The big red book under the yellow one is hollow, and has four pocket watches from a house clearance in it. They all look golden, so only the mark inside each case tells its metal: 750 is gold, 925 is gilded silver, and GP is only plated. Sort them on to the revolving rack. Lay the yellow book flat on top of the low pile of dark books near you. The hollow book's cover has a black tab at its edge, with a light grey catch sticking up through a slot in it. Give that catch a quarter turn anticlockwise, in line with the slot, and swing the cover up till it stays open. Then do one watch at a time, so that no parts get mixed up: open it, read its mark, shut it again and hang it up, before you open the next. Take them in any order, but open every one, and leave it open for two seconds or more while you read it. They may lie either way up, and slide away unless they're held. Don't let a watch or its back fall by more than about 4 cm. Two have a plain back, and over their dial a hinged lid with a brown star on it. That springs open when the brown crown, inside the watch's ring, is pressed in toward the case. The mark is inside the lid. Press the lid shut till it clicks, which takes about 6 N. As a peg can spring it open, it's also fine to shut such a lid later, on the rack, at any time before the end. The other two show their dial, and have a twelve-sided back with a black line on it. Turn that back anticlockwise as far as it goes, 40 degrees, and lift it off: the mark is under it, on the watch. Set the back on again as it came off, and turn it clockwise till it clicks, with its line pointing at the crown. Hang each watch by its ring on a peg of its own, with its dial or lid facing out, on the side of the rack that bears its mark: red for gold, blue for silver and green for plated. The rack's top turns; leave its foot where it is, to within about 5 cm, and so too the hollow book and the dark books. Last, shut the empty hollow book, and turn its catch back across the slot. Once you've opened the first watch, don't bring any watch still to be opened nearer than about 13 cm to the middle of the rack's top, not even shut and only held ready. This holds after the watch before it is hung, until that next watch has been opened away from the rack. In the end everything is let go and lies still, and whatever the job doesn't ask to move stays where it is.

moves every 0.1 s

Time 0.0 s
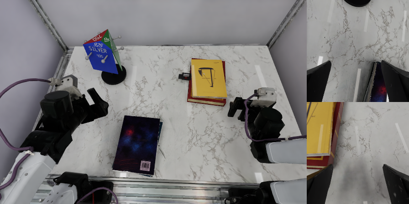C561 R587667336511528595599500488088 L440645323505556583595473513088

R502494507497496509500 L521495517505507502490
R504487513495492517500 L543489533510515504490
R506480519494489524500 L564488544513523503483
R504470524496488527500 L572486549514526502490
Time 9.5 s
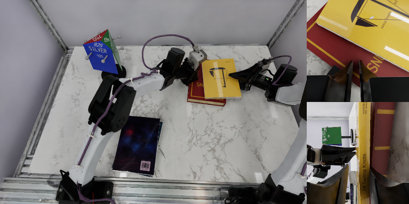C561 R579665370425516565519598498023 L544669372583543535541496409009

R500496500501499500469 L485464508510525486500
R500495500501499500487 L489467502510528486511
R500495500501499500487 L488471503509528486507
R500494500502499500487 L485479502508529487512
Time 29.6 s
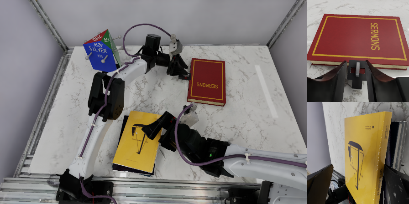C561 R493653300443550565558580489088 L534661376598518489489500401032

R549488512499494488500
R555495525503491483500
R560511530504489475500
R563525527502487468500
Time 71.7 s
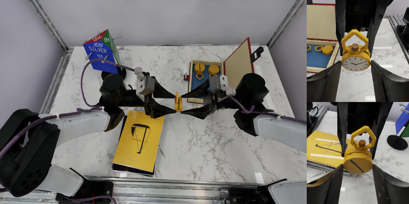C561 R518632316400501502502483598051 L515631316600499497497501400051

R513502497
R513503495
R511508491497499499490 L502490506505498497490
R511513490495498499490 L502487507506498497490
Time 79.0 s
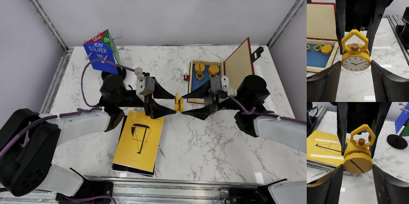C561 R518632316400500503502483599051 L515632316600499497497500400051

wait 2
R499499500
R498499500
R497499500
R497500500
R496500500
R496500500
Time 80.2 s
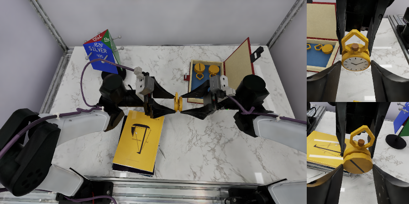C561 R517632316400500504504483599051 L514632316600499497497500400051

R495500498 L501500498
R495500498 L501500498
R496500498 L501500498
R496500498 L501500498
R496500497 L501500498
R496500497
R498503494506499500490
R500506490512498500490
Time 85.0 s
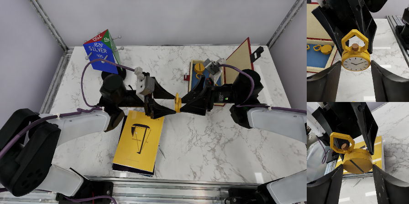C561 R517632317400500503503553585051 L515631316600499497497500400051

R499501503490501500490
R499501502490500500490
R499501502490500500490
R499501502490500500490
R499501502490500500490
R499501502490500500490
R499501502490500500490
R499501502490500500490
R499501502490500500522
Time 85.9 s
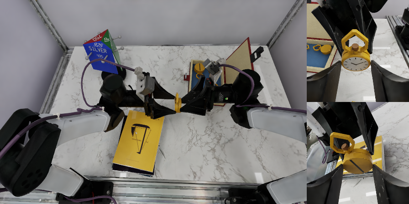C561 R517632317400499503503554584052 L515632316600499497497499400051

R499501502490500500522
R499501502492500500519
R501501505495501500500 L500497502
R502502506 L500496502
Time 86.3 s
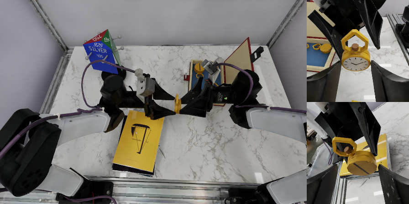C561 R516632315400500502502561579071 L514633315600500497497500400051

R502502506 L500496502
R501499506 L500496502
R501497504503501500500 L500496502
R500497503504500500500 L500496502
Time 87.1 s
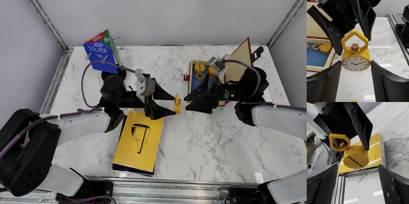C561 R523632319400501507506561579071 L514633315600500497497500400051

R530507529499514483500 L475496510494484506490
R527510550497523474500 L449496518488469512490
R524519557491528468500 L431497524485458515490
R525532554484531464500 L425502524486454517490
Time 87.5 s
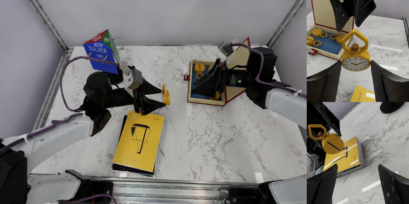C561 R529629336405518527532555577071 L502625321597504523524496403051

R527544549479533463500 L430519525483454516490
R528554547476533463500 L432535528479454516490
R529557544477534463495 L428538527478453516490
R528551543479534464495 L425532525479452515490
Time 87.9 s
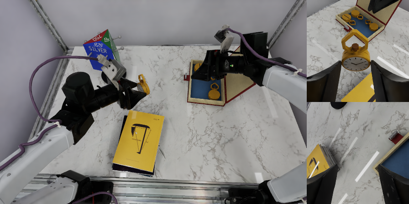C561 R536637352425547547567551555071 L486626330580518557559491420051

R528545543483534464490 L424523521481452515490
R531541544485534465494 L423512521484452514490
R532542544486535465490 L423503523486453514490
R534543542486536465494 L421499523486452515490
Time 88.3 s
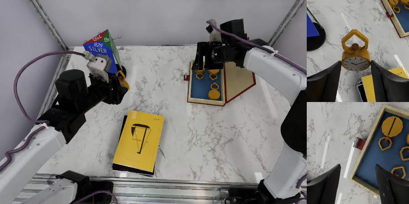C561 R542649371466574558594526523059 L463631337540540582591491460051

R532545536486533469491 L424501523486452514490
R530545529486529473495 L427506523485453514490
R525547514489521481500 L449511528492468509490
R519549504493514488500 L469509533500483504490
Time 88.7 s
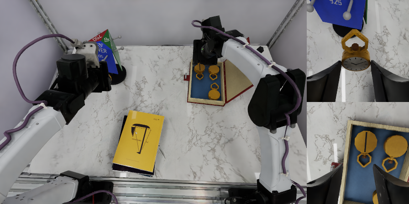C561 R548662384497583556600505498053 L446633346503553585600500496051

R513535492495508493500 L486508533504493501490
R506520492498504497500 L496502535507498500490
R503511496499503498500 L500501529506499500490
R501507497 L501501523504500500490
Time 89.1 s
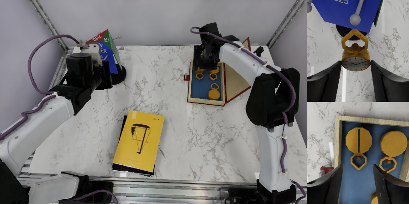C561 R550667383502584554600501494053 L444640352499555583600501500051

R501506496 L499494517505500500490
R501506496 L499488513505500500490
R501506495 L499485511506500500490
R500505495 L499484510506500500490
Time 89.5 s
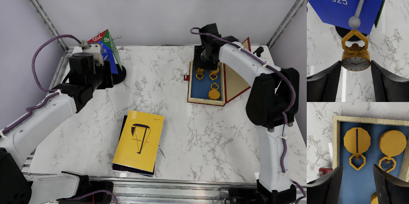C561 R550668383504585553600500492053 L445642354499556583600501500051

R499503496 L499486509505500500490
R499499499 L499486508505500500490
L499488507505500500490
L499492505503500500490
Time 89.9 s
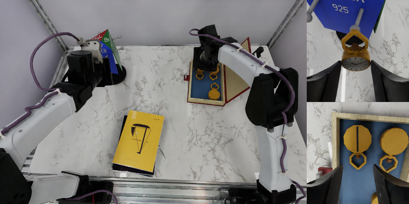C561 R550669382504585553600500492053 L445640356499553585600500501051

L499496502
hold
hold
hold
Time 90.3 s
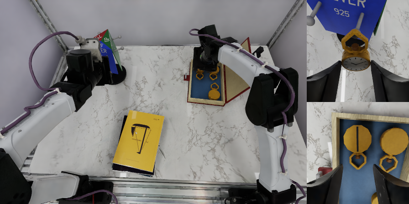C561 R550669382504585553600500492053 L444639357499551586600500501051

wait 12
L500501501
L500501503501500500490
L500501504
L500501505
L500502506
L500502507
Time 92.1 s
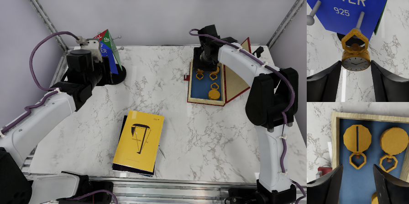C561 R550669382504585553600500492053 L444639357499552585600501501051

L500501508503500500490
L501500508503500500490
L501498509504500500490
L501500508503500500490
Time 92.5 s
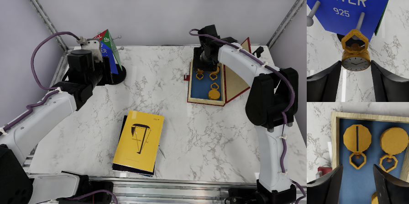C561 R550669382504585553600500492053 L444640358499552585600501501051

L501500508503500499490
L501501508
L501501510504500499490
L502501512504500499490
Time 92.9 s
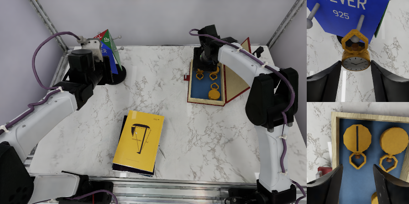C561 R550669382504585553600500492053 L444640359499551586600501501051

L502503513504499499490
L502504513504500500490
L502502510504500499490
L502500507503500499490
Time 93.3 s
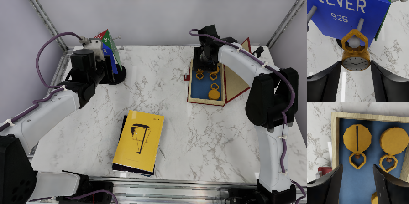C561 R550669382504585553600500492053 L445642361499550587600500501051

L502499505
L501499504
L501499504
L501499504
L501500504
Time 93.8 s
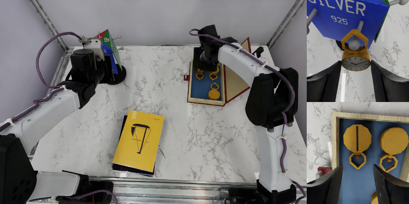C561 R550669382504585553600500492053 L445641362499549587600500501051

L501501503
hold
hold
hold
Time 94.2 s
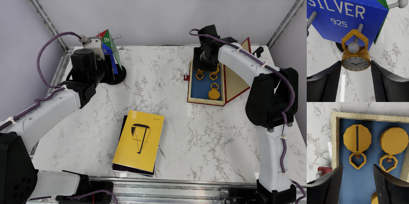C561 R550669382504585553600500492053 L445641363499548588600500501051

L500501498
L500501498
L500501498
L500501498
L500501498
L500501498
hold
L500501499
L500501498
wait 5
L500501499500500500516
L500501499500500500516
L502506487496500501514
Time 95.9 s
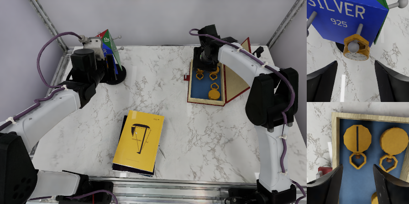C561 R550669382504585553600500492053 L445641363499548588600500501065

L503512475493501501500
L504509472493501501500
L505504474495501501500
L504488473496500501500
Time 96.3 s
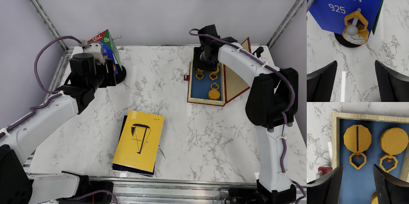C561 R550669382504585553600500492053 L446641357500550586600500500066

L502477468496500501500
L499476469500499501500
L497477474503498500500
L497489485503498500500
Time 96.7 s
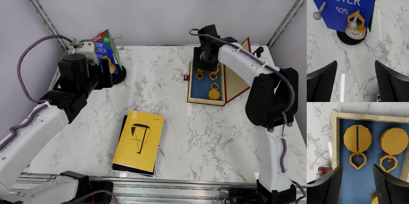C561 R550669382504585553600500492053 L445631349501545589600499500066

L498505491
L499513495495499502500
L500512497495499502500
L500511498496499502500
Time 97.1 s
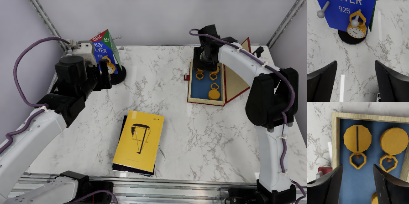C561 R550669382504585553600500492053 L445630348500545589600499501066

L501510499496499501500
L501509499497500501500
L500508499497500501500
L500505499
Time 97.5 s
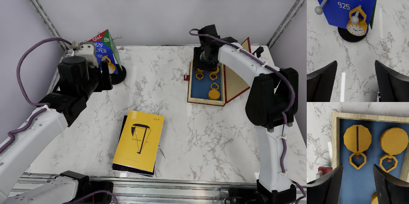C561 R550669382504585553600500492053 L445632347499547588600500501066

L500502500
hold
hold
hold
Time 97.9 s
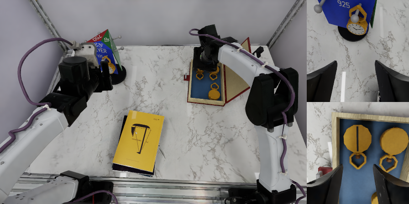C561 R550669382504585553600500492053 L445633347499548588600500501066

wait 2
R500511500 L501506478494510501500
R500521501501499500500 L501512456488520502500
R500525501 L501518439485527502500
R500529500 L501517432486530502500
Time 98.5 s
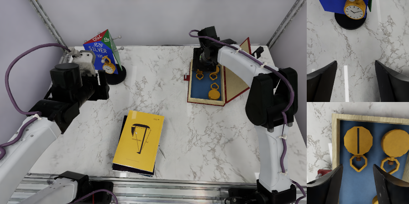C561 R550670383504584554600501492053 L444636339506555584600501492066

R500524499 L504521437488529502500
R500521500 L505526441488527502500
R501523497 L506522458491521502500
R502525494497499499500 L506514475494515501500
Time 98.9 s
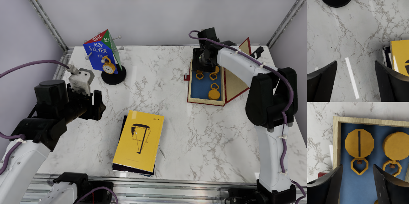C561 R549672384503583556600502493053 L442641322522563574595502470066

R502524494496499499500 L507506488497510500500
R502522494496499499500 L505502494499507499500
R501520495497499499500 L504502496499504499500
R501520495497499498500 L503501497500503499500
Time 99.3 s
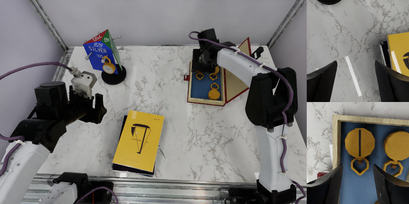C561 R549672384502583555600502493053 L444642320526565572594501465066

R501520495497499498500 L502501498
R502519495497499498500 L501500498
R502518495497500499500
R502514497 L500498500
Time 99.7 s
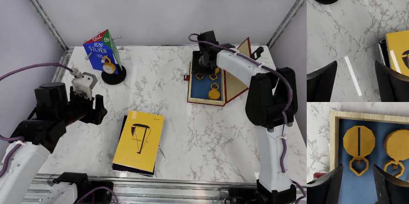C561 R549675383503584555600501494053 L444642320528565571593501463066

R501511498
R500508499
R500506499
R500504499
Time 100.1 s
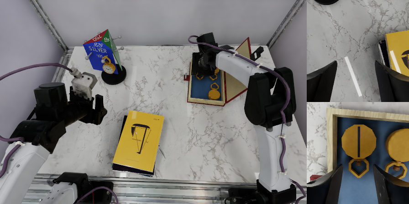C561 R550677382503584554600501494053 L444642320528564571593501463066

hold
hold
hold
hold
R500499500500500500471
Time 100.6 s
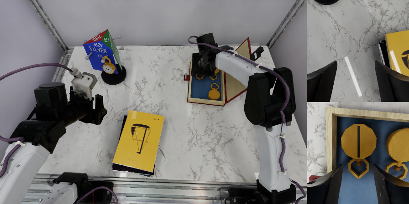C561 R550677382503585553600501494053 L444642320528564571593501463066

R500499500500500500471
R500499500500500500479
R500499500500500500488
R500499500500500500488
R500499500500500500488
R500488501 L516492504512507504505
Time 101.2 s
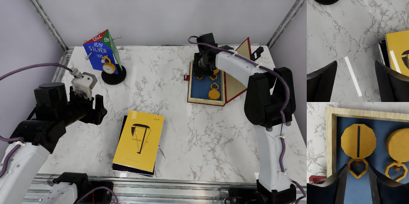C561 R550677382503584553600500494036 L444642320528564572593501463067

R500476501 L532484508524515508505
R500465499 L548476507533522510506
R500455499 L553465510539524511500
R499448500 L551459512541523510500
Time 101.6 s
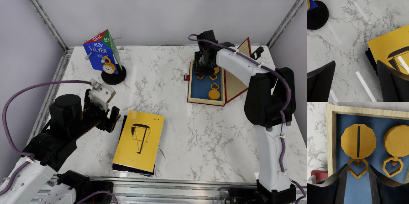C561 R550674381504586550600499494036 L460640317542549576581518444073

R499443499 L549459512541523509500
R502442487501501500490 L552460510541524509500
R504442475500501500490 L555461508541526508500
R500435463496501509490 L558458506542527508500
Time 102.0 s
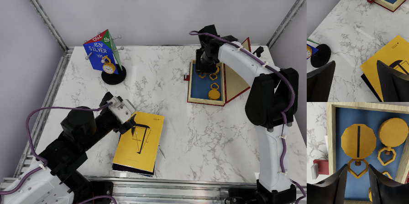C561 R551668377505589546600498494036 L476634317560528575561545434073

R493427458495502519490 L558457505542528507500
R481427449489503531490 L560451502544529506506
R471434440484503538490 L561445499546530504506
R468443434479503543490 L562440498546530502506
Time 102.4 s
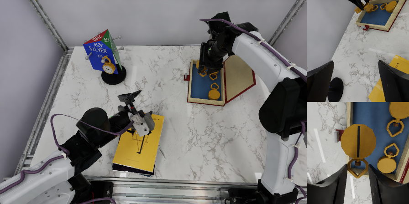C561 R546651366484591538597521491036 L493630318577513562537570439078

R464448430477501545490 L562436498546530501500
R458447433478500547490 L552454506533520501500
R455441438481499549490 L543469514521510501500
R454436441483499550490 L527475511513504499500
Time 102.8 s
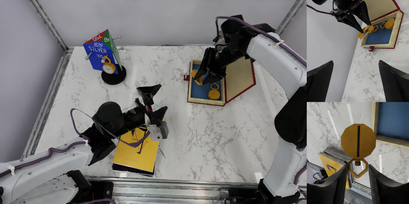C561 R537644348450585519582553479036 L507627320587507548521584450080

R455433441484498551490 L515477508509501498500
R454431439483497552490 L507473505509500496500
R452429435482496552490 L506470505508500495500
R456429439483496550490 L506472504508500495500
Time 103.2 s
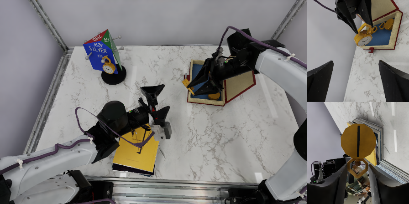C561 R528635333423564507558574466036 L508628320588507547519585451080

R461429444485497548490 L506473504507500495500
R471437463492497537490 L505476503506500495500
R482447480498496527490 L503485502503500497500
R491455494503496518490 L501495501
